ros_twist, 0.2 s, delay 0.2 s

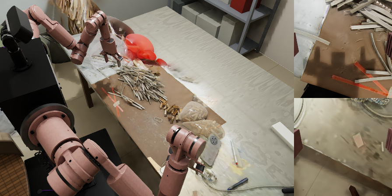R 387 -442 143, 28 1 -96, 62 -77 17, 81. L 375 331 116, 11 4 -99, 54 -84 2, 81. Camera 44 -765 1057, 30 60 -74, 89 -45 0

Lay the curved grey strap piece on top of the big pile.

right_twist: {linear: {x: -0.003, y: -0.001, z: -0.001}, angular: {x: 0.00, y: 0.00, z: 0.00}}
right_gripper: {position: 0.081}
left_twist: {linear: {x: -0.004, y: -0.201, z: -0.067}, angular: {x: -0.09, y: 0.15, z: 0.70}}
left_gripper: {position: 0.081}
